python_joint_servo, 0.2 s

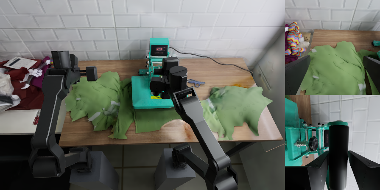R joints 19 52 56 -23 9 -84, 314 -155 329, 94 15 -31, 32 0 95, 32. L joints 0 70 74 -44 0 -1, 353 229 293, 78 0 -63, 0 -100 1, 86. Camera -182 -36 895, 55 -3 -83, -4 -100 0
right.servo_j([0.327, 0.903, 0.978, -0.399, 0.166, -1.471])
right.gripper.move(0.032)
left.servo_j([0.006, 1.214, 1.298, -0.767, 0.008, -0.009])
left.gripper.move(0.086)

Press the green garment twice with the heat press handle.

right.servo_j([0.313, 0.948, 1.052, -0.410, 0.159, -1.474])
right.gripper.move(0.020)
